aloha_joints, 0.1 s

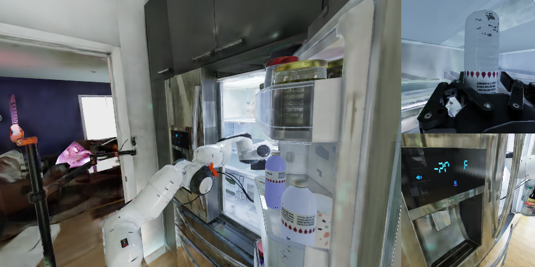R joints -4 48 9 -52 64 144 -81, 938 106 311, 73 60 -33, -64 77 -1, 76. Camera -75 -583 661, 59 79 -15, 80 -60 -4
[-0.065, 0.839, 0.156, -0.902, 1.111, 2.507, -1.421, 0.86]

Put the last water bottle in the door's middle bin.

[-0.062, 0.883, 0.149, -0.834, 1.099, 2.483, -1.381, 0.86]
